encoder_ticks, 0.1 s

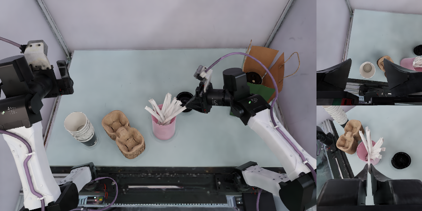R joints 23 64 58 -28 -41 -10, 240 -86 265, 32 85 -42, 87 -43 -22, 6. L joints 14 62 99 -69 6 5, 240 350 405, 85 9 -52, 10 -99 0, 83. Camera -171 7 957, 50 3 -86, 1 -100 -3
2310,2777,2713,1726,1577,1935,6,2207,2751,3171,1267,2120,2101,83

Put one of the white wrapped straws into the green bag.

2262,2790,2861,1563,1512,1879,5,2207,2751,3171,1267,2120,2101,84
